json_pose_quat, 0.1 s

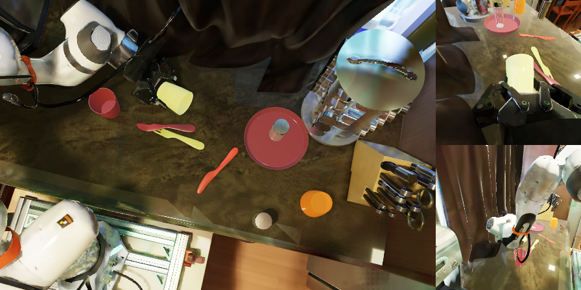R 460 -106 33, -25 -68 -69, -94 34 0, 65. Camera 146 -314 1024, 20 4 -98, 22 -98 0
{"arm": {"position": [0.460, -0.106, 0.033], "rotation": [0.323, 0.526, -0.754, 0.227], "gripper": 0.065}}

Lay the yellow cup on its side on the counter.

{"arm": {"position": [0.459, -0.106, 0.028], "rotation": [0.327, 0.525, -0.752, 0.229], "gripper": 0.087}}
